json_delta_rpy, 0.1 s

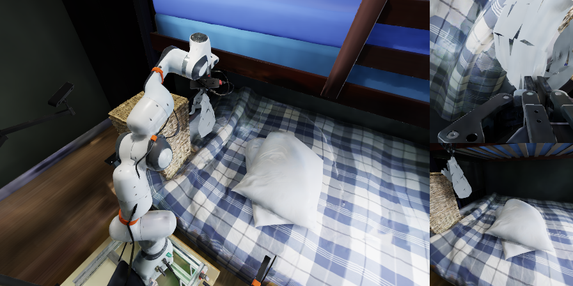R 672 171 658, 31 19 -93, -59 81 -3, 9. Camera -107 -417 1258, 58 38 -72, 56 -83 0

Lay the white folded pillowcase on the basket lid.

{"arm": {"position": {"x": -2.6, "y": 11.8, "z": 0.7}, "rotation": {"roll": 1.0, "pitch": 0.5, "yaw": -0.5}, "grip": 0.01}}
